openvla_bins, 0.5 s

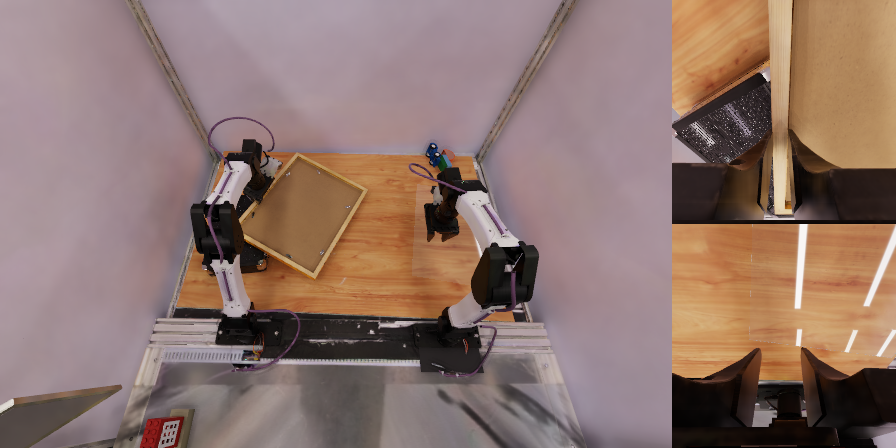R 323 41 943, 1 37 93, 100 1 -1, 42. L -284 -89 1056, -2 23 97, 87 48 -9, 15. Camera 959, -2 -51 -86

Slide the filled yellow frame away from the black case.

128 128 128 128 128 128 116 171 144 103 145 131 157 0
